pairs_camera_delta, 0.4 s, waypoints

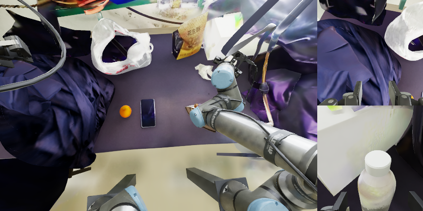R 379 -225 736, 50 -41 76, 77 61 -17, 88. L -363 -116 350, -18 -10 98, 94 -32 14, 43. Camera 745, 4 -32 -95

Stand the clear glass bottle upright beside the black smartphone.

R: position x=+13 y=-11 z=+20 rotation rx=+0.1 ry=-0.1 rz=+0.0 | L: position x=+0 y=+0 z=+0 rotation rx=-0.8 ry=-0.3 rz=+0.0 grip=-1
